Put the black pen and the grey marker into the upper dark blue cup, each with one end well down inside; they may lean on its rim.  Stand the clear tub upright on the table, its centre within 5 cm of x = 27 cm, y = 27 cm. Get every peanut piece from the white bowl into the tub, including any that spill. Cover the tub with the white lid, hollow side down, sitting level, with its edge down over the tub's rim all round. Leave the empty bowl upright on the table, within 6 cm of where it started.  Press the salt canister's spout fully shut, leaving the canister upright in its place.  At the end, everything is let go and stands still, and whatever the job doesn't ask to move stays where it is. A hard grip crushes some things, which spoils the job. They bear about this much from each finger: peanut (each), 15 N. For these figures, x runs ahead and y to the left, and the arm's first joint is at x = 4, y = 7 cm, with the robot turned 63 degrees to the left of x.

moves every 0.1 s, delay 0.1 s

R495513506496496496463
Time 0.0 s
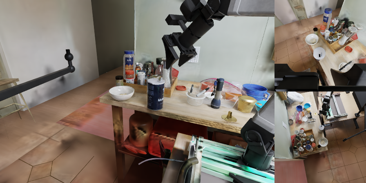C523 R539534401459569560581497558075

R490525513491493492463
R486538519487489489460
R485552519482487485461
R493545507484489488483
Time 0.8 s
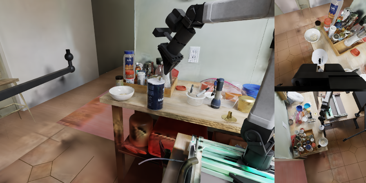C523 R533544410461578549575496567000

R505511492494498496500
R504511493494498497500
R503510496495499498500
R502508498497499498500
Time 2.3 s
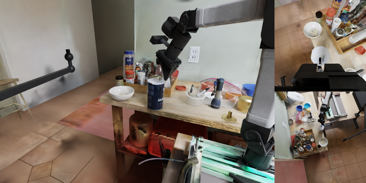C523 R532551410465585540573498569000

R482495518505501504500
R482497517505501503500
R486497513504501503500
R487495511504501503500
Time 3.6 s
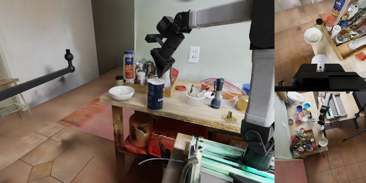C523 R526550416461581544573498569000

R503502498
R503502498
R503502498
R503502498
R503502498
R503502498
R502502498
R502502498
R502506499
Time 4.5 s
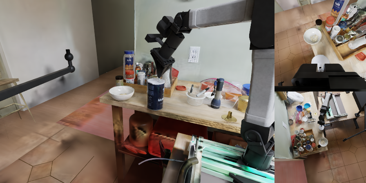C523 R526550416462581544573497568000

R501510499
R501510499
R501513500
R500515500
R500516500
R500517500
R500517500
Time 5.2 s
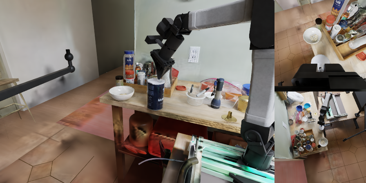C523 R526552416462581544573497568000

R500516500
R501513499
R501510499
R501509498
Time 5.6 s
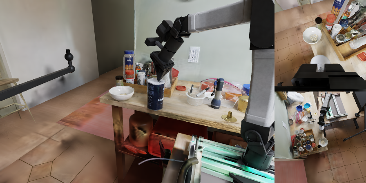C523 R526553416462581544573497568000

R501509498
R501509499
R501509499
R501509498
R501509498
R501509498
R501509498
R501509498
R501509498
R501509498
R501501498
R501493498
R502483498
R502473497
R508466498499504499514
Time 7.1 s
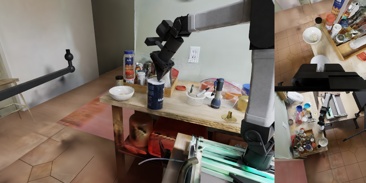C523 R526551417462581544573497568000

R515465496499508499507
R530481497497520498514
R542496497496530498500
R552502499496538499522
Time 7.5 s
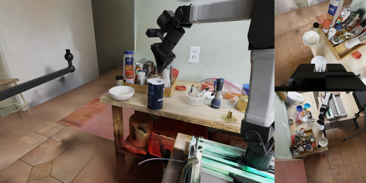C523 R529545418468581549581497558018

R557503499498543499509
R556499500500544500518
R554497500501544501509
R554497501501544501517
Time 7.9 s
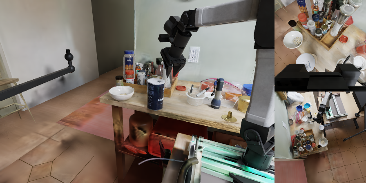C523 R545550419492583554598496521040

R555499500501545501509
R554500498500545500518
R554502496500545500510
R553503495500544500518
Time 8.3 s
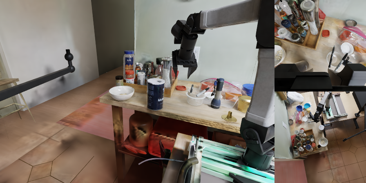C523 R559552421516583553597496477063

R552506495499543500509
R541516494498533500508
R530525493497524499500
R516523492496514499500
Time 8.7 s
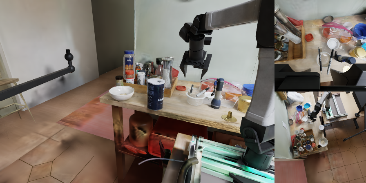C523 R572555421534583545583497444073

R507514495498508499500
R504503499500504500500
R503500499
R503500499
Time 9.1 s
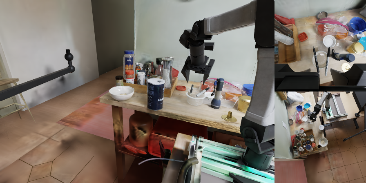C523 R573558420537583542580495440073

R503500499
R503499499
R503499499
R502499499
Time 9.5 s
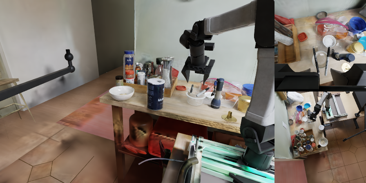C523 R573559419537583541579495439073

hold
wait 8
R503509502497499503500
R506518503494499505500
R505519504493498506500
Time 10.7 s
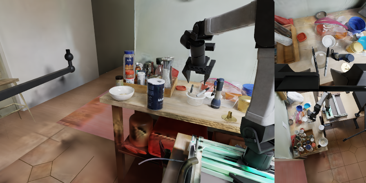C523 R576560419537584539578495437073

R500522506493496506500
R494524507493494507500
R493526507493494507500
R494523507494494506500
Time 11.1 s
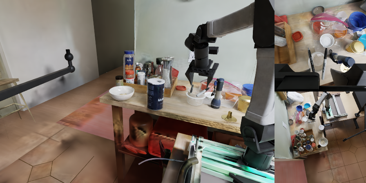C523 R578564419534588534578494437073

R494520507496495505500
R493519507498495504500
R493519507498495503500
R493517507498496503500
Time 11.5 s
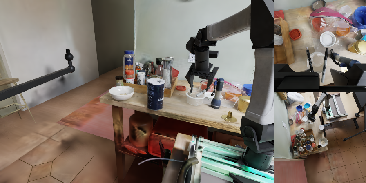C523 R579567419532589532578494438073

R493513508499496503500
R494511507499497503500
R494510506499497502500
R494510505498497502500
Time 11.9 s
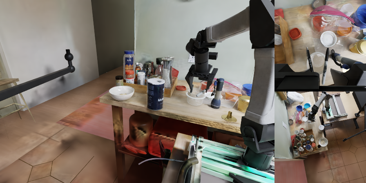C523 R578568420532589533579495438073

R494510505498496502493
R495508504498497502493
R496505503499498502487
R498501501500499501487
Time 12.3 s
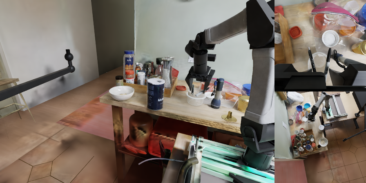C523 R577571421529590532580495440062

R499499502501499500487
R500499501501500500489
R500499500500500500487
hold
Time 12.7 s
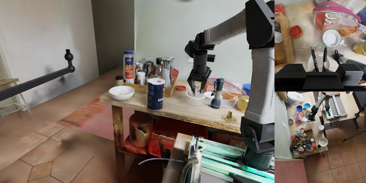C523 R577571421529590532581496441031

hold
hold
hold
hold
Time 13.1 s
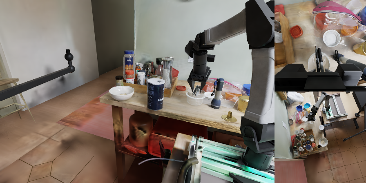C523 R577571421529590532581496441036

hold
R501502500
R501504500
R501504499
R500504499
R500504500500500500493
R500504500500500500493
R500503500500500500487
R500503500500500500487
R500503500500500500487
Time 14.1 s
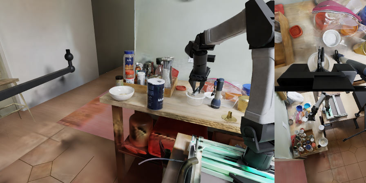C523 R577571421529590532581496441021

R500503500500500500489
R500503500500500500489
R500502500500500500493
R500502500500500500493
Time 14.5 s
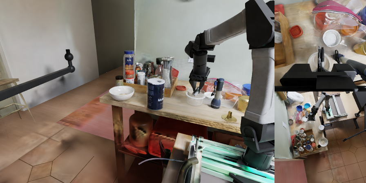C523 R577572421528590532581496441019

R500502499500500500493
R500502499
R500502499
R500502499
R500502499
R500502499
R500502499
R500502499
R500502499
R500502499
R500502499
R500502499
R500502499
R501484499
R502466499
R510448499501500498490
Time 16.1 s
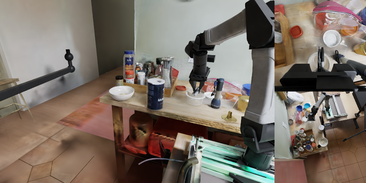C523 R577571421528590532581496441019

R519433500503500497490
R530430497505500496490
R538430492505499494490
R545434488506498493490
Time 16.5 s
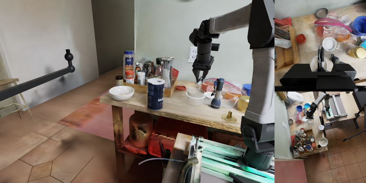C523 R583556425530588537580498440019

R548435488508498492490
R553444488509497491490
R555452490510497490490
R558462493511496490490
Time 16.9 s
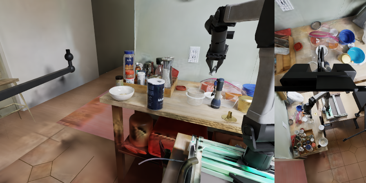C523 R600544424536584541579496439019

R558469498514495490490
R560478501515494490490
R560483505516494490490
R560485509518493490490
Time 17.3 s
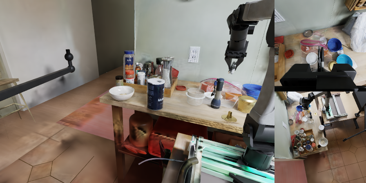C523 R621543421542578546578494438019

R559484512519492489490
R558484514520492488490
R556484516521492487490
R547493516522492486490
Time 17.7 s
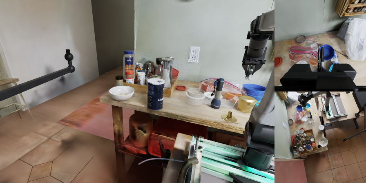C523 R642549421546570555579496439019

R540503515523492485490
R522494515519493487490
R511477516516494489490
R507459520515495490490
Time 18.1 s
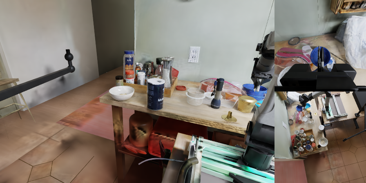C523 R651560420548562562580497441019

R504459516513496492490
R501466510509497494490
R499470507507498495490
R500473505506499496490
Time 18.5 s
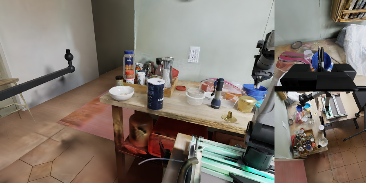C523 R652556424549555567582498443019

R501478504504499497490
R501485504503500498490
R500492503
hold
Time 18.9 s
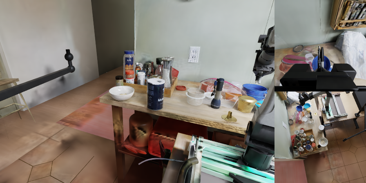C523 R652550425550551570582497443019

R499502500
R499502499
R500502499
R500502499
R500502499
R500502499
R500502499
R500502499
R500502499
R509500510503500498490
R518499520507501496490
R527497531510501494490
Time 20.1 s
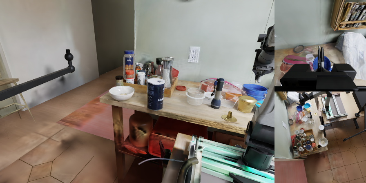C523 R653549426550549571582498443019

R534499538512502492490
R531508534513502492490
R527513527514502491490
R518525515514501491490
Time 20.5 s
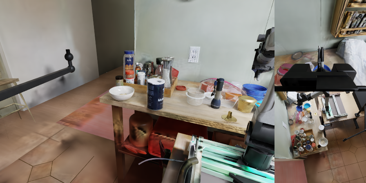C523 R660548437554536576582498443019

R510542503512501492490
R504555494510501494490
R503556490509502494490
R504540492508502495490
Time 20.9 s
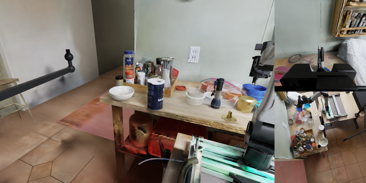C523 R659561437556526579582498443019

R506526495508502495490
R507511498507501496490
R506508497505501497490
R505513494
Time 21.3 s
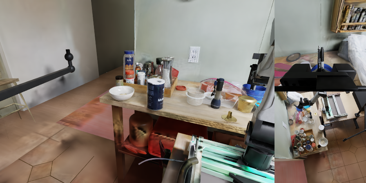C523 R660563437557517581582498443019

R504519492
R503523491497502502514
R502525491497502503514
R501524492496501503512
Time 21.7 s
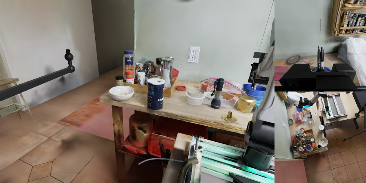C523 R661563437557515581582498442035

R501516495497501502500
R501506498
hold
hold
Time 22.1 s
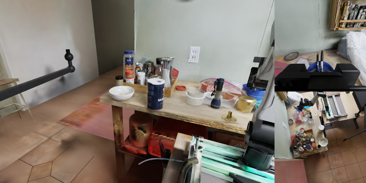C523 R661568435558518580581498442031

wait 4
R492486494
R486473488499499500500
R471464494495496501500
R460456504492494502500
